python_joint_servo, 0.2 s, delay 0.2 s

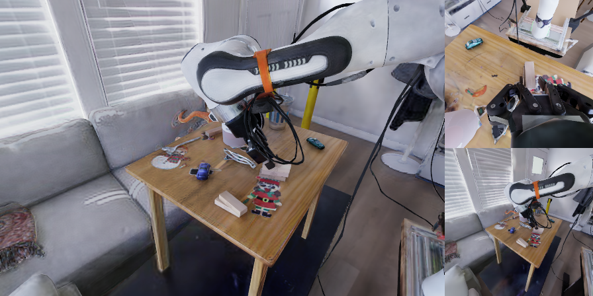R joints 18 30 -8 -76 -6 68 -14, 524 70 62, -56 -26 -79, -42 91 0, 46. Camera 339 587 433, 47 -71 -53, -83 -56 1
arm.servo_j([0.310, 0.519, -0.131, -1.325, -0.107, 1.194, -0.244])
arm.gripper.move(0.046)

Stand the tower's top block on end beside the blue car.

arm.servo_j([0.309, 0.514, -0.132, -1.330, -0.106, 1.196, -0.244])
arm.gripper.move(0.042)
